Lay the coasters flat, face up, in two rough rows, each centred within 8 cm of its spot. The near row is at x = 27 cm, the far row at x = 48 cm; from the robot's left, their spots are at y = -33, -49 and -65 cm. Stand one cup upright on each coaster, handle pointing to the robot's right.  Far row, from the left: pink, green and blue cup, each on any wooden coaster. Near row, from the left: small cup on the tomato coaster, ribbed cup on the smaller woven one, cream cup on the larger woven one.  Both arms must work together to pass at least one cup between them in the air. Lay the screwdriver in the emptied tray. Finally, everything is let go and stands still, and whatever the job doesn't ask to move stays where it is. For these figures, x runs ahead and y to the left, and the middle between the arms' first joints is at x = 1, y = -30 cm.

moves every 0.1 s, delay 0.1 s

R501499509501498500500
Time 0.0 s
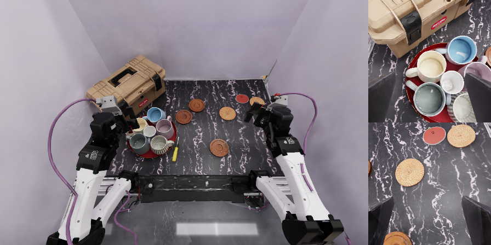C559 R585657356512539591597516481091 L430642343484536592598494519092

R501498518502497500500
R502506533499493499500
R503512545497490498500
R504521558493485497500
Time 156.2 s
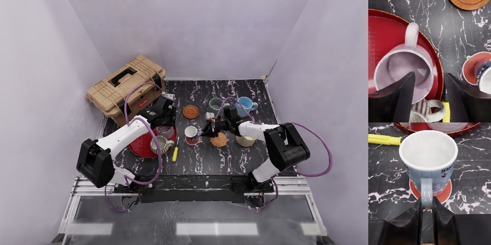C559 R518696348407535497498504600012 L477683362517578560598491485040

R494508502 L503531501
R496509503 L505531502
R498508503 L506523504503500500500
R499508502 L507515505504500500500
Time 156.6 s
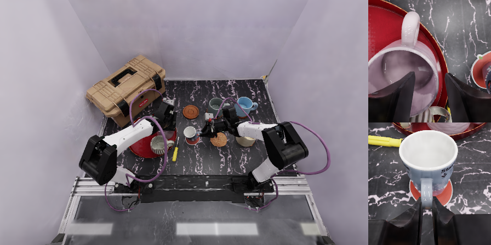C559 R517696348406534497497503600012 L476695360516580558599492485040

R499508502500502498514 L506505506504500499488
R499507502500502498500 L504499506504500500488
R499507502500502498513 L502497504503499500492
R500507501499502498500 L501497502
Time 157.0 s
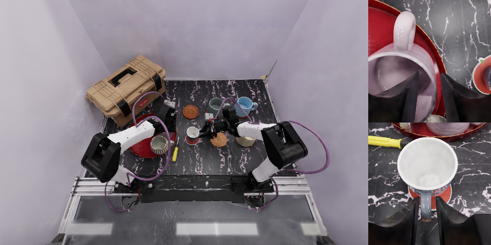C559 R517697348406534497497502600024 L478697361517579559598491485028

R500506501499502498526 L500498501502499501482
R501505502500502498526 L500499501502500501482
R505496502500502498519 L500498501502500501484
R510489502
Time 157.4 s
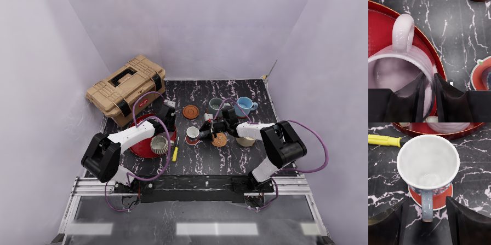C559 R517698348406535497498503600050 L478697362517578560598490485010

R520475501 L499499500501500501492
R528460502 L498500500500500501493
R535446504503502501500 L498495500500500501494
R537440501503502501500 L498491500500500501494
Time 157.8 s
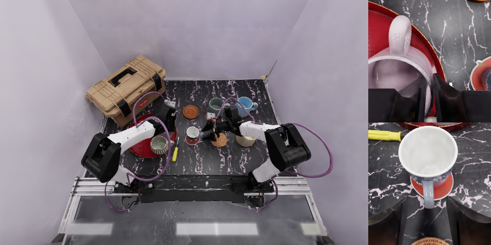C559 R523692350407537501502504600050 L478697362517578561598490485007

R542450492500509499500 L498480500
R547460487498516497500 L498469500
R556467484496529495500 L499453500
R566474485494541492500 L501438503
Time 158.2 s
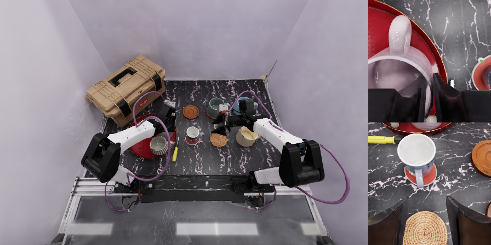C559 R535679351408538513514499599050 L477696361515580558599492485007

R573481485490550491500 L503431505504500498494
R577483488487555491500 L502431504505500497494
R580487490484557492500 L501442503505500497494
R582491489481559493500 L500453502505500498494
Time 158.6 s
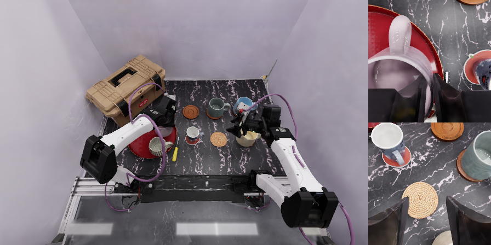C559 R555669348427544552556496583050 L478684361514581557599493485007

R583489488480559495500 L500464502505500498494
R584481488482560495500 L501470503505500497494
R580479487484557496500 L502470505506500496494
R575480485486554497500 L504469507507500496494
